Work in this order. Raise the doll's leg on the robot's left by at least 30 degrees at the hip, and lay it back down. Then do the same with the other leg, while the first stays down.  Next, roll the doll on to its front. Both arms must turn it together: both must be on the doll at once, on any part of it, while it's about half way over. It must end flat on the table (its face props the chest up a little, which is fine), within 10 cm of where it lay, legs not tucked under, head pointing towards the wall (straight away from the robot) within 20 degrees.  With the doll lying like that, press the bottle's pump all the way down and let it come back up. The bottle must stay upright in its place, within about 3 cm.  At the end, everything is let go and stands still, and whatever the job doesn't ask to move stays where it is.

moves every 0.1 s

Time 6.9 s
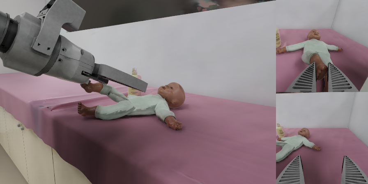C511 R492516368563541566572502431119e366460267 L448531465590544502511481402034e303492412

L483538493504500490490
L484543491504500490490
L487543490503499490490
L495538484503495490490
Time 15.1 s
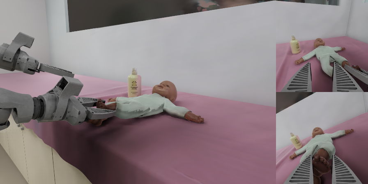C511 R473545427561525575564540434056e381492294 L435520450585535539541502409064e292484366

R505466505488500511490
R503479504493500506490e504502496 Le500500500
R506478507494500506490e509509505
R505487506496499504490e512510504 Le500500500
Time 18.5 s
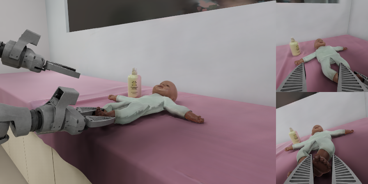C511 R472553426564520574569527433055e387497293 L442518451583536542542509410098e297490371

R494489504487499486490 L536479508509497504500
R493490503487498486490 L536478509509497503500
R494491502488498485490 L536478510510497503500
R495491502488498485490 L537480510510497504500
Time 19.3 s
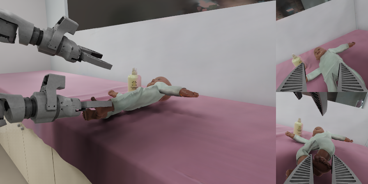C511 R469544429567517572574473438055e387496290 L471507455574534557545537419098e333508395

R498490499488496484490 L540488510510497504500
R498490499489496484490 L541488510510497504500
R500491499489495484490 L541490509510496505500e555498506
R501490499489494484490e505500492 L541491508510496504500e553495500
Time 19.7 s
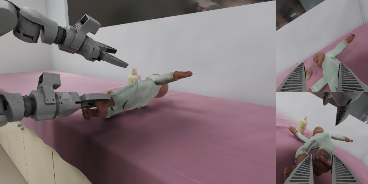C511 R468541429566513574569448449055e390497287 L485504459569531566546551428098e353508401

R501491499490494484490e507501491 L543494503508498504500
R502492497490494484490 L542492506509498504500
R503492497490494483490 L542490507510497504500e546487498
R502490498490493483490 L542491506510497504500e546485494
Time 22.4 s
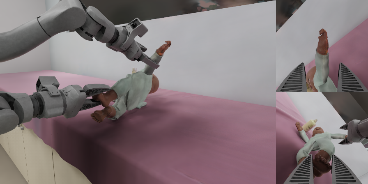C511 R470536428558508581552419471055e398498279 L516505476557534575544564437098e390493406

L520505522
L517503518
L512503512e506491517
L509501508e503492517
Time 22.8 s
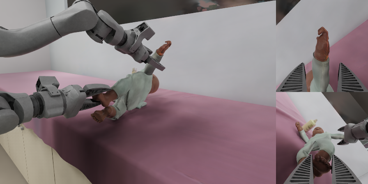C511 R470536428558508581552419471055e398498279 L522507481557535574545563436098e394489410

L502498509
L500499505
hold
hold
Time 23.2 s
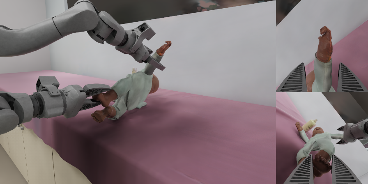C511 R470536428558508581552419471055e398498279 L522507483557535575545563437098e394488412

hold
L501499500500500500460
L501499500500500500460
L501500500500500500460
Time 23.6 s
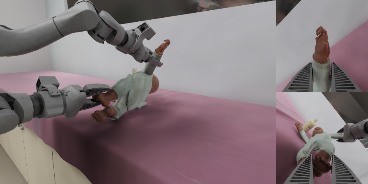C511 R470536428558508581552419471055e398498279 L523507483557534575545563437053e394488412

L500500500500500500460
L500500500500500500460
L500500500500500500460
L500500500500500500460
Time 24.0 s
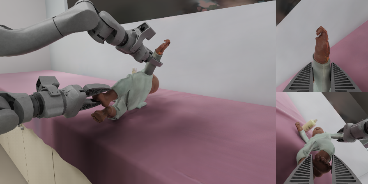C511 R470536428558508581552419471055e399498279 L523507483557534575545563437051e394488413

hold
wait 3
R500495499500500498490 L499492499500501499490
R500490499500500496490 L498484498500501497490
R499482499500500493490 L495471497501501494490
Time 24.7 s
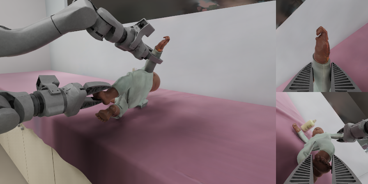C511 R470534428558506581548417471055e399498279 L522502482559533574546562436051e393489413

R497476499499500490490 L492463496501502493490
R497470499499500487490 L489453495501503491490e487507510
R498466498498500486490 L487447496501503490490
R498464498497500484490 L486445497501503489490
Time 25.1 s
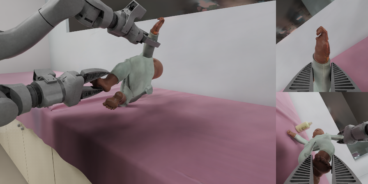C511 R470521427559497581531409474055e399497277 L518484480565524572551556435051e388492416

R498464498497501484490 L486445497500504488490
R498464499495501483490 L485446497499505487490
R498463499494501483490 L483447500498504487490
R499473499493502482490 L482458501498505487490
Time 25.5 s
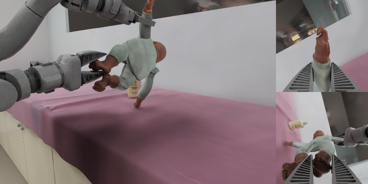C511 R470507426558488581507402481055e401497275 L512463479573514567556545430051e382495418

R499482500492502482490 L483469501498505486490
R500493501491502483490 L482483504497505487490e470519488
R499499501490503483490 L483491505496505487490
R498504501489503484490 L485500506495505488490
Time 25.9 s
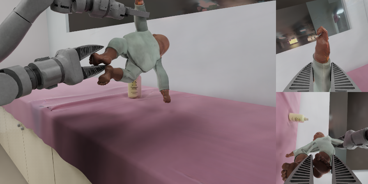C511 R470504427557484581481402494055e402497276 L506457481579504561557531424051e372501414

R499507501488503485490 L485504507495505488490
R499507501487504485490 L486507508495505488490
R499508501486504485490 L487509508495505488490
R498511501486504487490 L489515509494505489490
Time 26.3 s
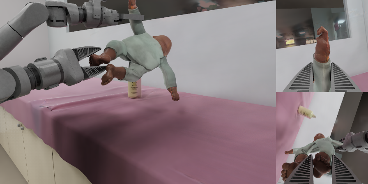C511 R470506427557486581460409513055e402498277 L501461485583495556556515418051e360506408

R499514502485504488490 L490520509493505490490
R499519502485504488490 L491527510493505490490
R498525502484504488490 L492531509493505490490
R496532503483504489490 L492538510493504490490
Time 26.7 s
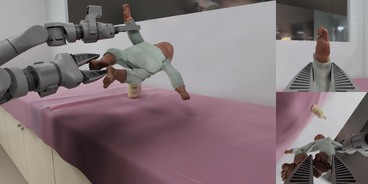C511 R469512428560491580445423533055e399498279 L497474489586490551551498414051e353508403

R496535503483504489490 L492541511493504490490
R496541504484505489490 L493546511492504490490e490501501
R496543505484505489490e487502520 L493548511493504490490
R496544506485505491490 L491549512495503491490
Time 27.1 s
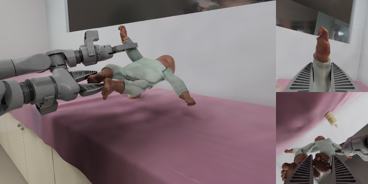C511 R467526429563498577436443551055e395499285 L494494494587484548545482412051e350508403

R496544507486504493490 L491548512495502492490
R496549508490502498490 L492549512497501495490
R496553507494501503490 L493548510
R498546505496501504490e512509516 L495539507
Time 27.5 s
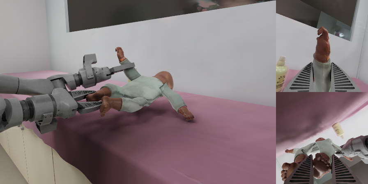C511 R465544432565506576435452559055e394500293 L491517497586482547543476413050e353507408

R499538504496501504490e513508512 L496531506
R502528502496501503490 L498520504
R503522499497501503490 L500513502
R502516498498501502490 L501505502
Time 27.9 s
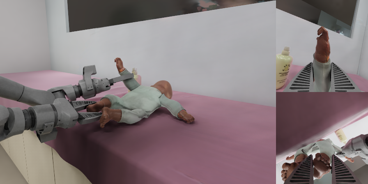C511 R464553433564511576437452561055e398502296 L490527498587482547542476412050e359505414

R501513498e509504500 L500502503
R502507498e508503499 L500500502
R503504498 L499499502
R502504498 L499499502
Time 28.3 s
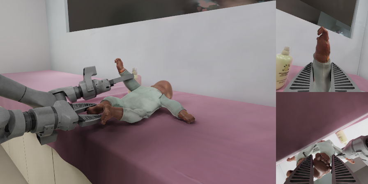C511 R464555433564511576437452561055e399503296 L490527498586481547542477412050e360504415

R501504498 L499499502
R501504498 L499499501
R501504497 L499498501
R501503498 L499498501
R501503498
R501502498
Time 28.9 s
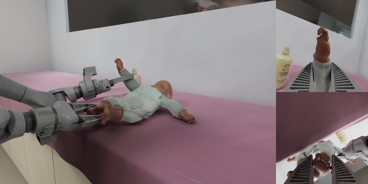C511 R464556433564512576437452561055e399503296 L490527498586481547542476412050e360504415

R501501498
hold
hold
R501500499500500501525 L500499501501500500540
R501500499500500501525 L500499501501500500540
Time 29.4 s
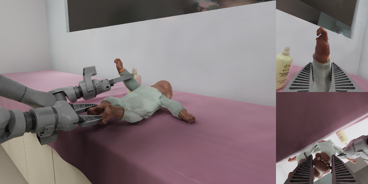C511 R465556433565512575438451562064e399503296 L490527499586480547542477412067e361504415

R499501500499500500523 L500499500500500500540
R498501501 L501502498500500500514
R498500502 L501504498500500501505
R499499501 L501502499
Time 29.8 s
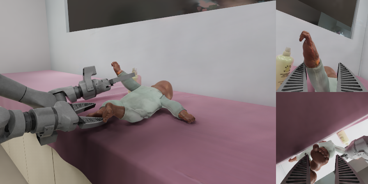C511 R465556433565513575438452562076e399503296 L490527499586480547543477413093e361504415

R499499501 L501500498
L501502498
R494496493502500502500 L493503495
R488493486504501505500 L485502493
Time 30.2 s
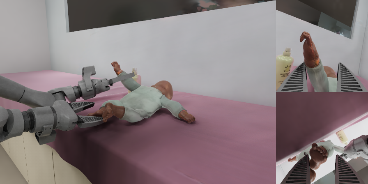C511 R464555431565512575439450561077e399502294 L488527498586480547543477413093e358505413

R484488477507502509500 L472504489
R482484473509502512500 L462506486
R488483474510503516500 L463501494497497507500
R495490485506503511500 L475499501497496508500
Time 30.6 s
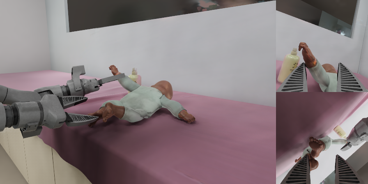C511 R458549423565515575450435556077e395498285 L477527496586485549545478414093e345508404

R498488487506503511500 L476491502497495512500
R500486486509504515500 L481488510496492517500
R501483485510504518500 L485482517496491519500
R503483485510505518500 L497482528495492518500
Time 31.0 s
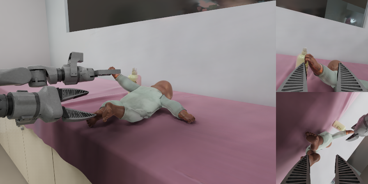C511 R459543418566519573468420550077e394495278 L471522502581507558559485421093e336508398

R502483487510504518500 L506482538496492517500
R502484487510504519500 L515481545497493515500
R503483487510504519500 L520481548498494513500
R502483487510504518500 L522481551498494512500
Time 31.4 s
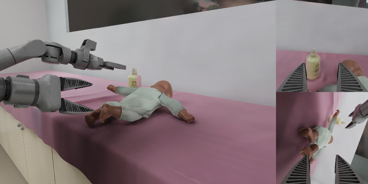C511 R461537413564526572493408539077e394491271 L476519519571527565568494427093e348506410

R501483487510504518500 L522482552498493512500
R502487489508503515500 L518484542498495510500
R503490491506503511500 L515485531499496507500
R502496494503502506500 L507491517500498504500
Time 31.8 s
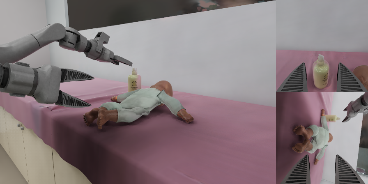C511 R461531410562530573511405529077e395488266 L482514534563537569573502432093e362500424

R501500496 L503495505
R501502498
R502502498
R502502498
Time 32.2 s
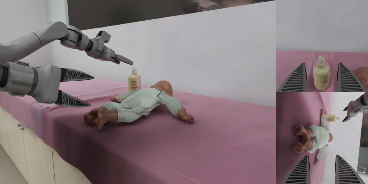C511 R461531410562530573513405529077e395488265 L483514534562538569573502432093e363499425

hold
hold
hold
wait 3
L505500505500500500460
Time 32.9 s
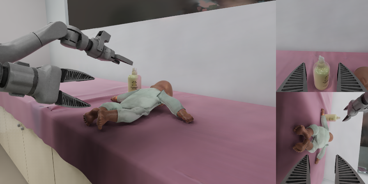C511 R461532410562530572513405529077e395488265 L483514535562538569573502432084e364499426

L510500510500500500460
L515499517500500499460
L519499522500500499460
L520499524500500499460
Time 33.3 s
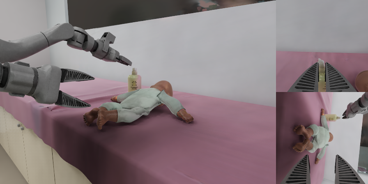C511 R461532410562530572513405529077e395488265 L489515541562538568573502432009e368495430

L519497525500500499481
L515498521
L512499518
L507503511
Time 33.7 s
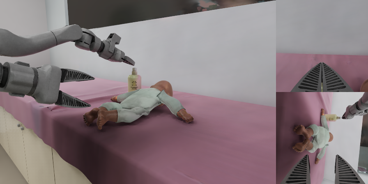C511 R461532410562530572513405529077e395488265 L494516547562538568573502432000e373489436

L503505505
L500506502
L500507501
L500508501
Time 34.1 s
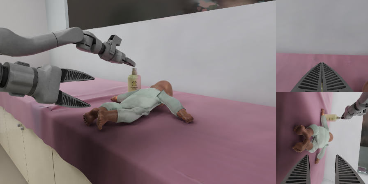C511 R461532410562530572513405529077e395488265 L495518548562538568573502432000e374488437

L499508501
L499507500
L499508500
L499509500
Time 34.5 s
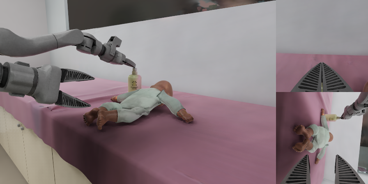C511 R461532410562530572513405529077e395488265 L495519549563537569573502432000e374488436

L498510500
L498507499
L498506499
L498505500
L499505500
L499505500
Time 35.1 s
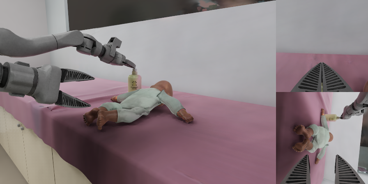C511 R461532410562530572513405529077e395488265 L495520549563537569573502432000e374489436

L499505500
L499503500
L499502500
L499502500
L499502500
L499502499
L499502499
L499502500
L499502500
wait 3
L500496500
L501491500
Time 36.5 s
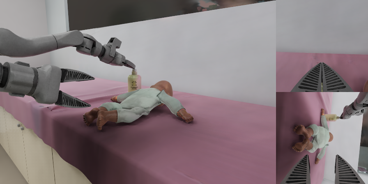C511 R461532410562530572513405529077e395488265 L495520549563538568573502432000e373489436

L500484499
L499479498
L499485499
L501491501
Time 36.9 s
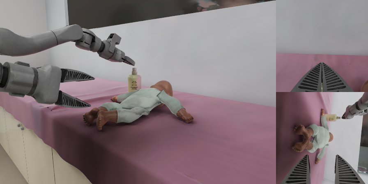C511 R461532410562530572513405529077e395488265 L494516548562538568573502432000e373489436

L501495501
L501495501
L501495501
L501495501
L501495501
L501496500
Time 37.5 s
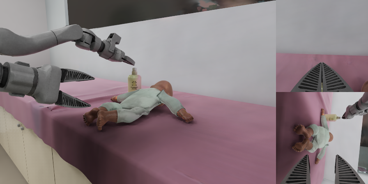C511 R461532410562530572513405529077e395488265 L494516548562538568573502432000e373489436

L501497500
hold
hold
hold
L494498492500500500540
